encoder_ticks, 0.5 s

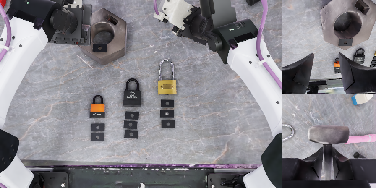R joints 19 109 86 -33 -8 -50, 447 -152 122, 47 31 -83, 86 -38 34, 22. L joints -19 114 103 -62 -5 -14, 402 175 141, 30 -2 -95, -7 -100 0, 59. Camera 142 -6 851, 15 0 -99, 1 -100 0
2259,3290,3021,1670,1956,1477,22,1834,3349,3222,1348,1993,1889,59

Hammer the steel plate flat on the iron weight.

2158,3467,3154,1453,1801,1466,0,1747,3403,3255,1370,1955,1784,60
